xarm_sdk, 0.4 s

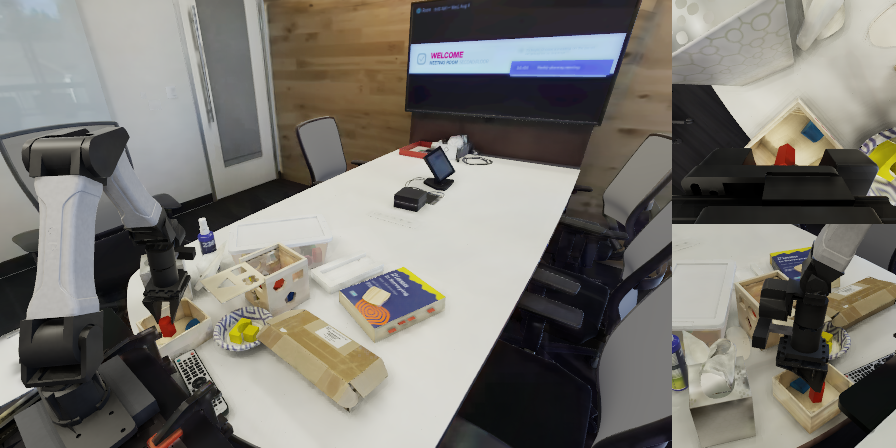R 208 231 75, -2 17 -99, 68 -72 -14, 29. Camera -10 -493 640, 70 56 -45, 62 -79 -2
arm.set_servo_cartesian([208.0, 231.4, 75.0, -172.1, -5.6, 42.6])
arm.set_gripper_position(328)

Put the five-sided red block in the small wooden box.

arm.set_servo_cartesian([197.7, 221.7, 53.5, -172.3, -2.9, 42.6])
arm.set_gripper_position(168)
